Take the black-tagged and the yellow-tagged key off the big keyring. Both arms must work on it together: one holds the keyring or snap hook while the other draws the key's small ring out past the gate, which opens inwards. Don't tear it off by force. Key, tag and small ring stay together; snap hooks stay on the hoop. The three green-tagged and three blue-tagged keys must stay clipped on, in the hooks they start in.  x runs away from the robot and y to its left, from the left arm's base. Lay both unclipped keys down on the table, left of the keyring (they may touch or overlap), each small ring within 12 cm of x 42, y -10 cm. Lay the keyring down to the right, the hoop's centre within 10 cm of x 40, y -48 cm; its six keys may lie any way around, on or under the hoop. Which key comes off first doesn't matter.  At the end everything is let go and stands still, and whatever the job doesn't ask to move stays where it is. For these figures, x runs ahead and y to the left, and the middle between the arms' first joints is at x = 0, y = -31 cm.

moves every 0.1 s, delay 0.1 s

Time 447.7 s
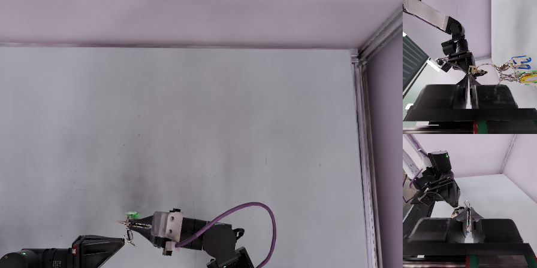C578 R466704247402501519519502598008 L463707234600499498501596526001

L499502500
L499502500
hold
L499502500
hold
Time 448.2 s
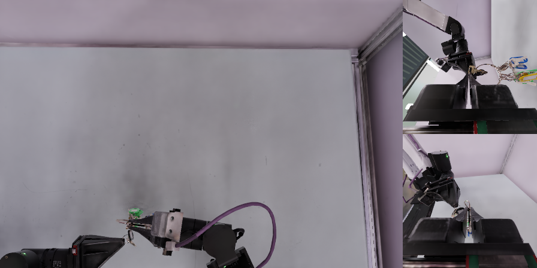C578 R466704247402501519519502598008 L463707234600499498501597526001

L500502499
L500502499
hold
hold
hold
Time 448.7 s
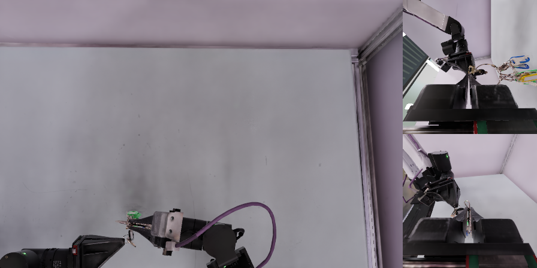C578 R466704247402501519519502598008 L463707234600499498501597526001

hold
hold
hold
hold
hold
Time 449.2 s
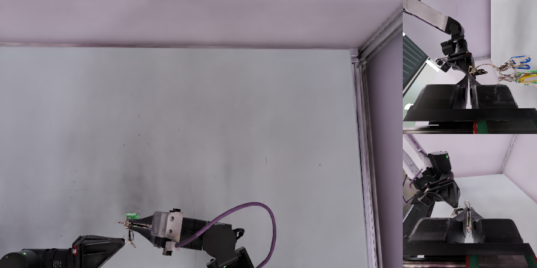C578 R466704247402501519519502598008 L463707234600499498501597526001

hold
hold
hold
hold
hold
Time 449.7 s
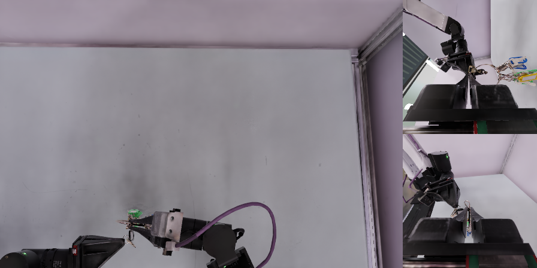C578 R466704247402501519519502598008 L463707234600499498501597526001

hold
hold
hold
hold
hold
